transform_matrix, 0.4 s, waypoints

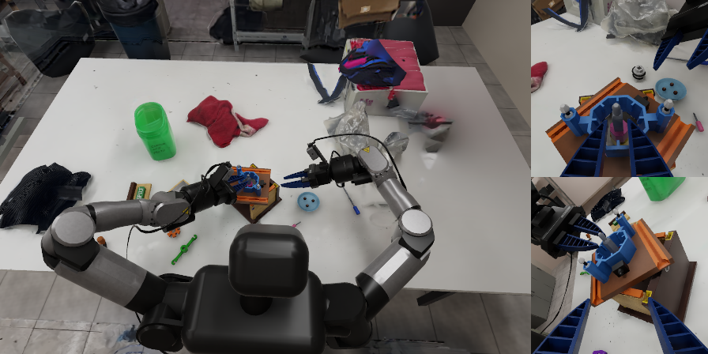R 433 -75 171, -5 94 -33, 81 -15 -57, 62. L 422 77 183, 62 -66 -42, -74 -68 -1, 21. Camera -130 -32 1051, 55 3 -83, 5 -100 0
right matrix: 0.585 0.809 -0.055 0.433 0.300 -0.153 0.942 -0.075 0.753 -0.567 -0.332 0.171; gripper: 0.062
left matrix: 0.282 -0.736 0.616 0.422 -0.317 -0.677 -0.664 0.077 0.906 -0.008 -0.424 0.183; gripper: 0.021

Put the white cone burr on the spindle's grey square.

right matrix: 0.330 0.932 0.148 0.512 0.534 -0.314 0.785 -0.155 0.778 -0.180 -0.601 0.111
left matrix: 0.280 -0.735 0.618 0.417 -0.315 -0.678 -0.664 0.082 0.907 -0.009 -0.422 0.187
